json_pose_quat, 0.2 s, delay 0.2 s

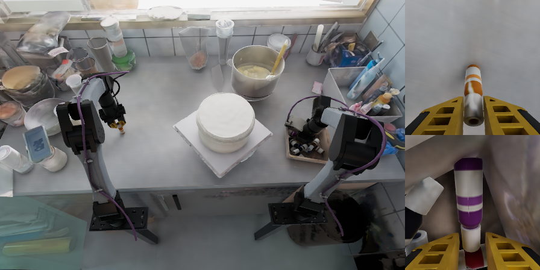R 328 -432 20, 22 -1 -98, 80 -57 19, 21. L 388 386 65, -12 -4 -99, 35 -94 -1, 15. Camera -176 32 882, 52 -2 -85, -3 -100 0
{"right": {"position": [0.328, -0.432, 0.020], "rotation": [0.056, 0.880, 0.462, 0.097], "gripper": 0.021}, "left": {"position": [0.388, 0.386, 0.065], "rotation": [0.008, 0.982, 0.179, -0.061], "gripper": 0.015}}

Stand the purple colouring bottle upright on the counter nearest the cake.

{"right": {"position": [0.329, -0.431, 0.019], "rotation": [0.055, 0.879, 0.464, 0.096], "gripper": 0.004}, "left": {"position": [0.393, 0.386, 0.061], "rotation": [0.011, 0.982, 0.179, -0.054], "gripper": 0.028}}
